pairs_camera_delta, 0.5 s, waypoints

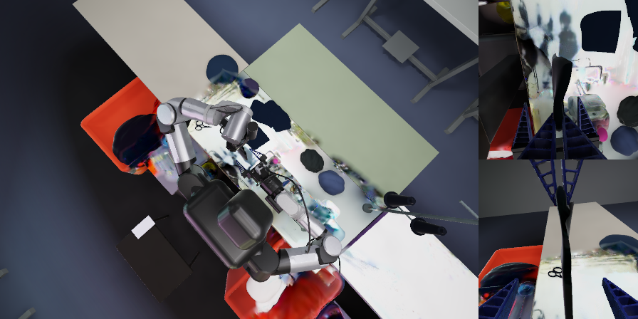R 24 -21 1025, -66 -72 20, 75 -64 19, 87. L 5 -67 953, 0 15 99, 75 -65 9, 9. Camera 1334, 0 -15 -99

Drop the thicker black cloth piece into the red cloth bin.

R: position x=+0 y=+0 z=+0 rotation rx=+0.0 ry=+0.1 rz=+0.1 grip=-56 | L: position x=+0 y=+0 z=+0 rotation rx=+0.0 ry=-0.1 rz=+0.0 grip=-9
